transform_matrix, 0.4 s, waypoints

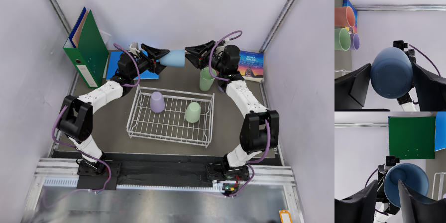R 436 -97 348, 68 73 -4, -2 -3 -100, 35. L 434 -1 315, 71 -71 -2, 2 -1 100, 67. Camera -191 -28 970, 47 2 -88, 3 -100 0
right matrix: 0.728 -0.022 0.685 0.436 -0.685 -0.034 0.728 -0.097 0.007 -0.999 -0.040 0.348; gripper: 0.035
left matrix: 0.708 0.019 0.706 0.434 0.706 -0.014 -0.708 -0.001 -0.004 1.000 -0.023 0.315; gripper: 0.067

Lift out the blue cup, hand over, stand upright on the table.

right matrix: 0.714 -0.021 0.700 0.440 -0.700 -0.034 0.713 -0.076 0.009 -0.999 -0.039 0.349
left matrix: 0.708 0.020 0.706 0.434 0.706 -0.012 -0.708 -0.001 -0.005 1.000 -0.023 0.315; gripper: 0.027
